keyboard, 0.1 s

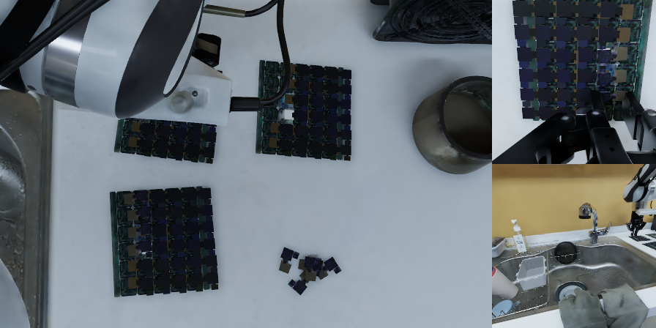R -18 674 256, 0 100 -2, -100 0 9, 22. Camera 699, 12 97 23, 99 -12 0

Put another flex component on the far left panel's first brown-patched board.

> a1 x20
